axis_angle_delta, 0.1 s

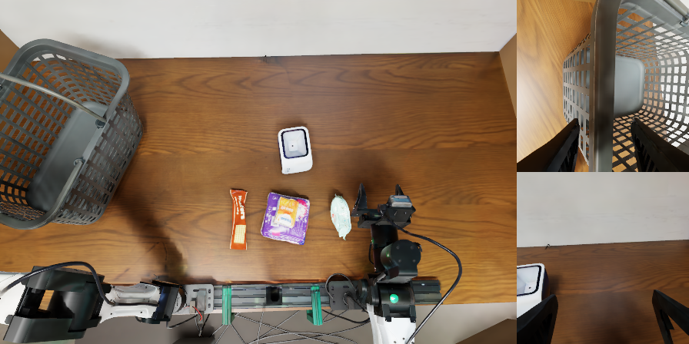R 242 -261 184, 99 -7 -9, -7 -100 2, 81. L 182 600 292, 62 16 -77, 77 -27 57, 44. Camera 39 30 944, 32 0 -95, -2 -100 0

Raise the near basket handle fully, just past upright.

right gripper: 8.0
left position: 1.3 -0.8 0.2; rotation: -0.62 -0.12 -0.78 0.7; gripper: 4.5
